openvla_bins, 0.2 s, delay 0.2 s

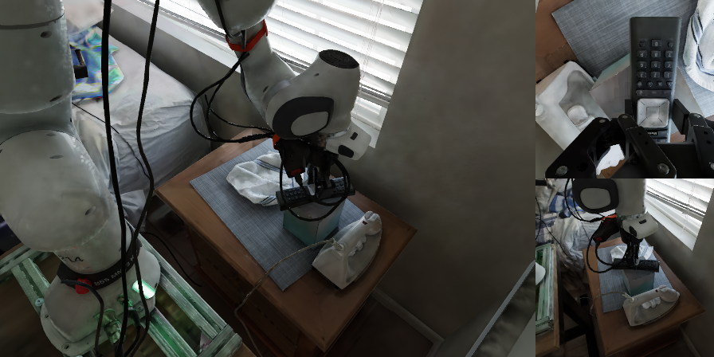R 114 28 810, -1 66 75, -21 -74 64, 46. Camera 792, 0 -66 -76

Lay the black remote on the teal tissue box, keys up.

128 128 128 128 128 128 211
